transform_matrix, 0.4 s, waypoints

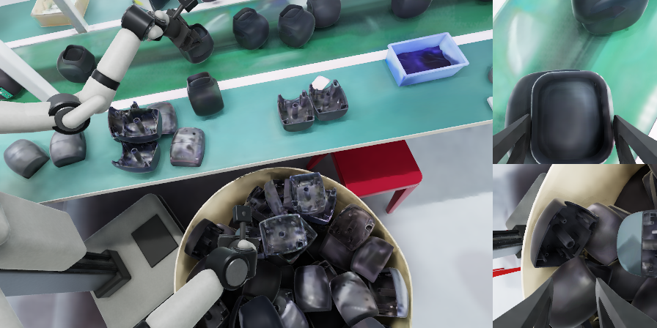R 364 -335 9, -18 52 -84, 69 -54 -48, 36. L 687 238 132, 64 14 -76, 1 -98 -18, 69. Camera 408 -480 752, 18 36 -92, 77 -63 -10
right matrix: 0.698 0.694 -0.176 0.364 0.665 -0.539 0.517 -0.335 0.264 -0.478 -0.838 0.009; gripper: 0.036
left matrix: 0.772 0.007 0.636 0.687 -0.106 -0.984 0.141 0.238 0.627 -0.176 -0.759 0.132; gripper: 0.069

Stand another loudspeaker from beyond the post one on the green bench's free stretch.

right matrix: 0.699 0.693 -0.176 0.364 0.665 -0.539 0.517 -0.336 0.263 -0.478 -0.838 0.009
left matrix: 0.593 -0.385 0.707 0.717 -0.388 -0.906 -0.168 0.161 0.705 -0.175 -0.687 0.147; gripper: 0.027
